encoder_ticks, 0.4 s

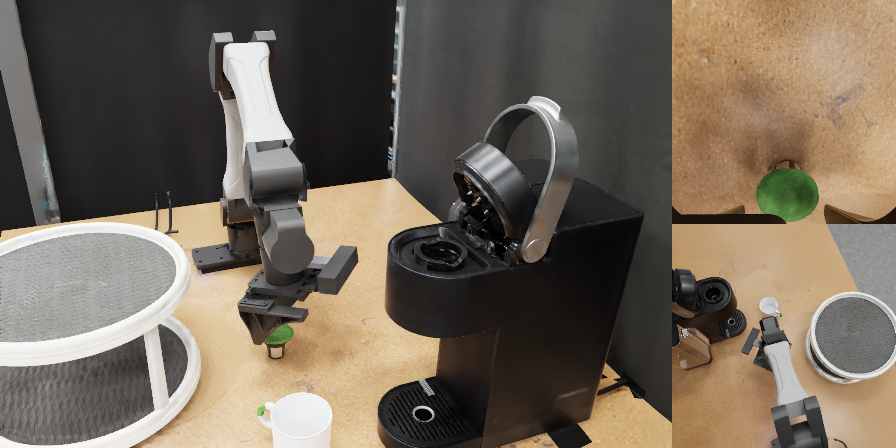R joints -3 100 67 -52 -6 -52, 292 -31 51, 7 10 -99, 75 -66 -2, 70. Camera 1026 -206 603, -83 32 -45, 35 93 1
2014,3190,2805,1451,1977,1460,70

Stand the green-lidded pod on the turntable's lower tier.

2106,3318,2932,1311,2171,1475,70
